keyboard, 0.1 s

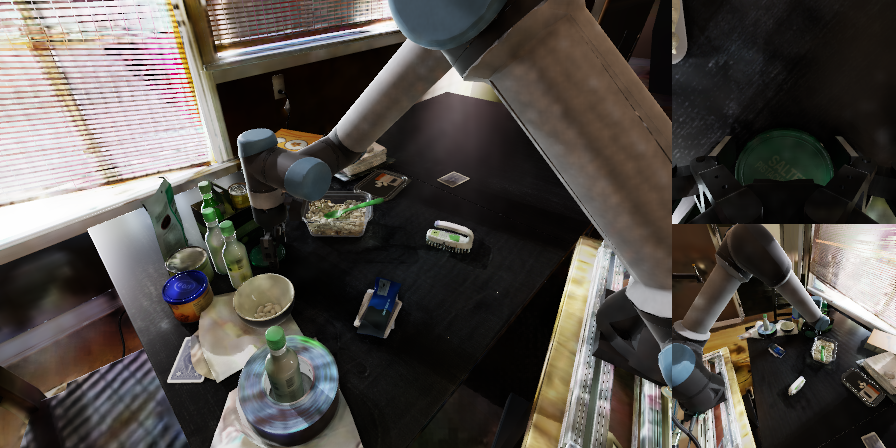R -161 535 602, 0 100 0, -5 0 -100, 85. Camera 542, -2 60 80, 100 4 0

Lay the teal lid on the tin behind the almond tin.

> r1 x26
